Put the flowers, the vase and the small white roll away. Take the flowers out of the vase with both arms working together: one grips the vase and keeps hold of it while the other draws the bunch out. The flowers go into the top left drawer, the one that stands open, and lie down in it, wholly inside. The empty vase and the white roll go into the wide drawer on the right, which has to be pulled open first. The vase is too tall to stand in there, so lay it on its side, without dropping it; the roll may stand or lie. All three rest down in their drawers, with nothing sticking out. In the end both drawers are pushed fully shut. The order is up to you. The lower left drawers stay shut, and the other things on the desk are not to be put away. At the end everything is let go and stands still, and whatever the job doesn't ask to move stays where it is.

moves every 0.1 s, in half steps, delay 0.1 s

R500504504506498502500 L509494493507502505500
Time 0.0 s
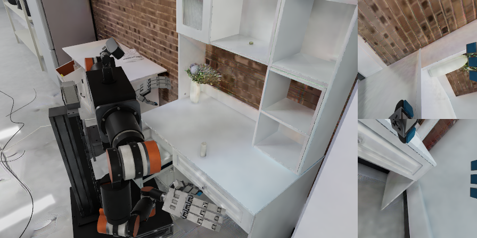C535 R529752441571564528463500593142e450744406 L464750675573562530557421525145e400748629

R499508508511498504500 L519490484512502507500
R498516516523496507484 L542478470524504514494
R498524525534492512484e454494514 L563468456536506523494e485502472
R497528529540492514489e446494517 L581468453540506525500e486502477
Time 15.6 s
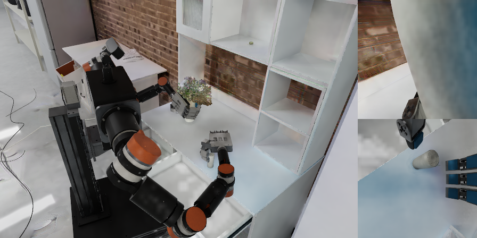C535 R542742505501600500444500417066e512719393 L529736613583513554555483418005e420735640

R498528510501500503480
R500514511500500500492
R499502508500500500491
R500500504500500500463
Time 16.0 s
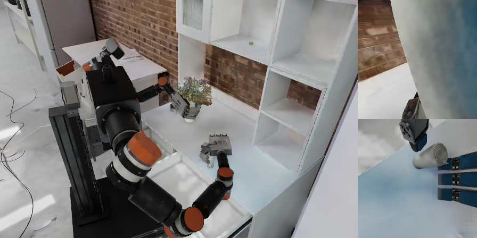C535 R542746507500600500444500417032e510721395 L529736613583513554555483418005e420735640

R500500500500500500466
hold
hold
hold
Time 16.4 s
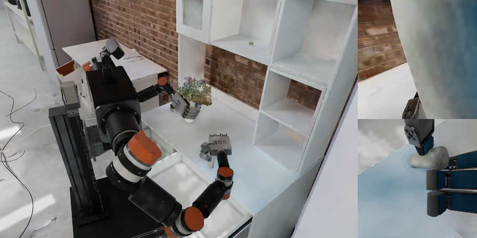C535 R542746507500600500444500417000e510721396 L529736613583513554555483418005e420735640

R500492500
R500482500
R502466501
R502454501
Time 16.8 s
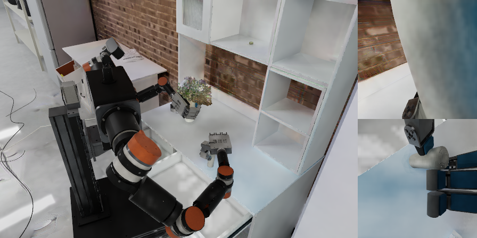C535 R542741507499600500444500417000e512720395 L529736613583513554555483418005e420735640

R503464499
R501476498
R500488500
hold
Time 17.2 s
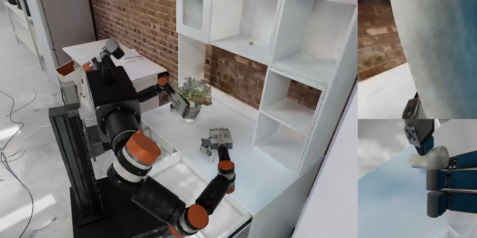C535 R542736507500600500444500417000e514716394 L529736613583513554555483418005e420735640

hold
hold
R490502498500496500500 L503500486
R477504497500492500500 L505500472500504500500
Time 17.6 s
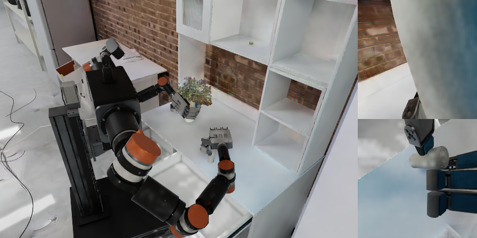C535 R541736507500600500445500417000e514717394 L529737612583513554555483418005e421734639

R451506498499486502500 L511502442500510500500
R432510496499480502500 L516502418500514500500
R424516495500478500500 L518502408500516500500
R420518496502476501500 L519504404499516502500
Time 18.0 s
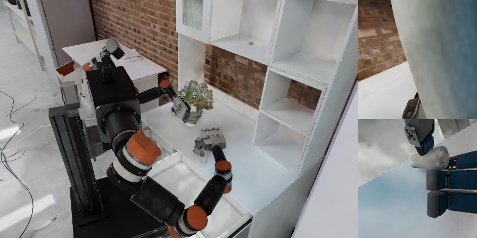C535 R527738506500600500457500410000e512718394 L532737596588513545547483413005e424732632

R419524498501474503500 L518502402499516502500
R421530498499476502500 L518500402498514499500
R423534499500476500500 L516504412498514499500e526472484
R424538502500476500500 L513506419500514500500e527470492
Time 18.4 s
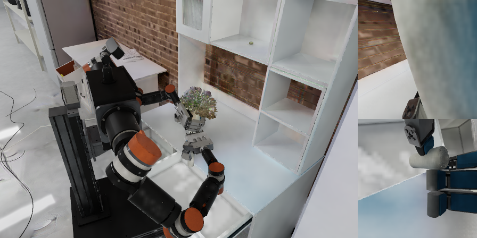C535 R512743506499600500473500404000e509721394 L536738577592513536538482409005e429727625

R426542502499476502500 L508516460503506499500
R428544503500476500500 L502524490
R429546504500478500500 L498522499
R429548504500478500500 L498512499e503498520
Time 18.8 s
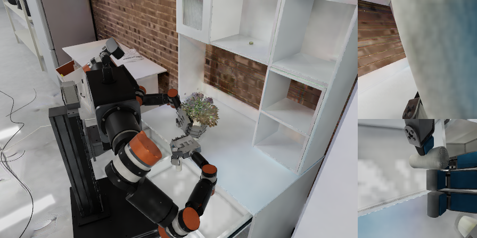C535 R496753506500600500491500400000e506726398 L537742570594513533534483408005e431724624

R429548504500478500500 L500506500499500502532e507494526
R429548504500478500500 L499502502500502500532
R452554502500484500500 L500500500500502500540
R473562502499492502500 L500502500500500500534
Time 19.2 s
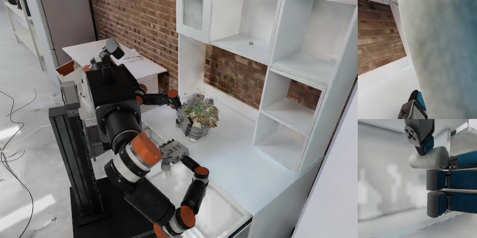C535 R481766507501600500509500400000e502731404 L537743570594513532534483408042e432724628

R487562501 L500498500500500500540
R496560500 L500500500500500500537e506494517
R498544499 L502500501501500498540e504494521
R498528499 L500502500502500501538
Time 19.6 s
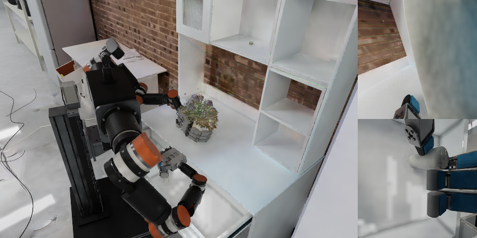C535 R479778507500600500510500400000e499734407 L537743570594513532534483407103e432724629

R500518500 L487500495500500500524
R498510499 L473498491500500500509
R497504501500500500525 L447502483500500500509
R499500502500500500525 L423502471500500500508
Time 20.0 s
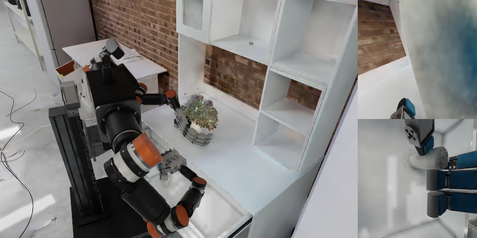C535 R479781507500600500510500400013e498735408 L531743568594513532534483408130e428727631

R500500500500500500536 L419502476504504500509e465526540
R500500500500500500526 L422496486508510497507e472516549
R500488500500500500511 L437486511519520490500
R500478500 L454476533527528487500
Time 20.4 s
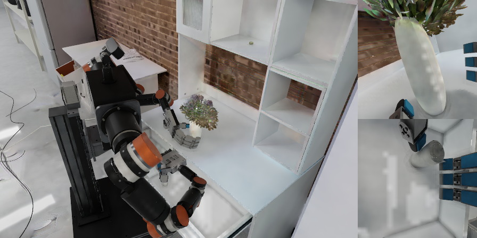C535 R479780507500600500510500400046e498735407 L515741566596507526526489404138e423730639

R502458501 L465470544532530485500
R500438500 L467470549535532484500
R506438490 L471468551534530486500
R513442479 L475470552536528484500
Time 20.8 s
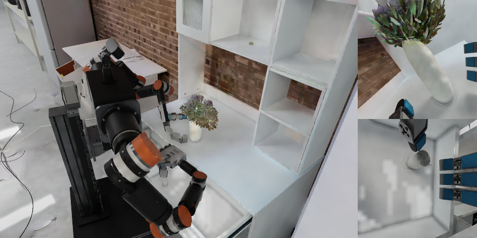C535 R479768506500600500510500400047e501732404 L508733577600491502503513401139e427723654

R518448471 L480470550537528483500
R521452465 L484472552535526482500
R520458471501500496500 L491472548536522480500
R520462478503500493500 L497476546537520478500
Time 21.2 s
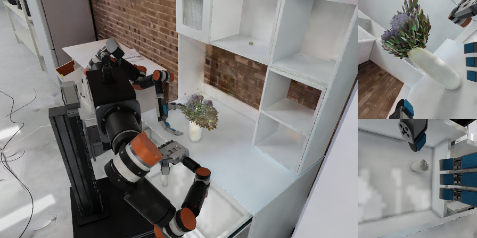C535 R483757500501600500510500401047e505728399 L505726588595478478489542410139e431712664

R517472507507502481515 L505478541538520476500
R516482535512502470515 L513480538538518474500
R514486545513502468519 L518482531535516473500
R513488548513502468514 L522486526535514473500
